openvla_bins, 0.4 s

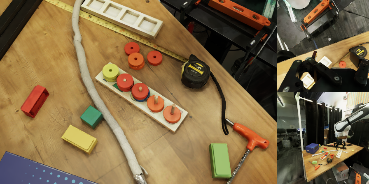R 114 -239 535, 23 32 92, 23 90 -38, 81. Camera 546, 0 -45 -89

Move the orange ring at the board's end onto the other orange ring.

94 180 114 129 134 197 254
